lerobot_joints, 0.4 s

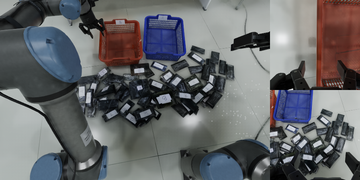R joints -72 -55 -112 -77 81 15, 377 -367 410, 46 -1 -89, -1 -100 1, 88. L joints -82 -123 -76 -72 81 2, 716 228 137, 1 -16 -99, 9 -98 16, 66. Camera 73 -1 753, 41 0 -91, 0 -100 0
{"right_j1.pos": -72.1, "right_j2.pos": -54.7, "right_j3.pos": -112.3, "right_j4.pos": -76.8, "right_j5.pos": 81.4, "right_j6.pos": 15.2, "right_grip.pos": 100, "left_j1.pos": -81.7, "left_j2.pos": -122.8, "left_j3.pos": -75.5, "left_j4.pos": -72.1, "left_j5.pos": 80.7, "left_j6.pos": 1.9, "left_grip.pos": 76}

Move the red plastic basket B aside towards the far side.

{"right_j1.pos": -72.1, "right_j2.pos": -54.7, "right_j3.pos": -112.3, "right_j4.pos": -76.8, "right_j5.pos": 81.4, "right_j6.pos": 15.2, "right_grip.pos": 100, "left_j1.pos": -82.2, "left_j2.pos": -125.6, "left_j3.pos": -79.1, "left_j4.pos": -65.8, "left_j5.pos": 80.7, "left_j6.pos": 2.5, "left_grip.pos": 42}
